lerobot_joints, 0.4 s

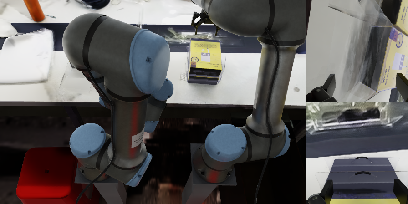R joints -80 -118 -87 -80 94 14, 593 -230 112, -26 3 -96, -9 -100 0, 87. L joints -115 -103 -155 22 115 -123, 348 34 71, 64 17 -75, 73 19 66, 87. Camera -330 9 997, 53 0 -85, 1 -100 0
{"right_j1.pos": -80.0, "right_j2.pos": -117.7, "right_j3.pos": -87.1, "right_j4.pos": -79.8, "right_j5.pos": 94.2, "right_j6.pos": 13.7, "right_grip.pos": 100, "left_j1.pos": -115.4, "left_j2.pos": -102.5, "left_j3.pos": -155.3, "left_j4.pos": 21.7, "left_j5.pos": 115.2, "left_j6.pos": -123.1, "left_grip.pos": 100}

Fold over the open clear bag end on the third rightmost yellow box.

{"right_j1.pos": -80.0, "right_j2.pos": -117.7, "right_j3.pos": -87.1, "right_j4.pos": -79.8, "right_j5.pos": 94.2, "right_j6.pos": 13.7, "right_grip.pos": 100, "left_j1.pos": -111.8, "left_j2.pos": -98.6, "left_j3.pos": -154.4, "left_j4.pos": 19.9, "left_j5.pos": 111.4, "left_j6.pos": -116.7, "left_grip.pos": 100}
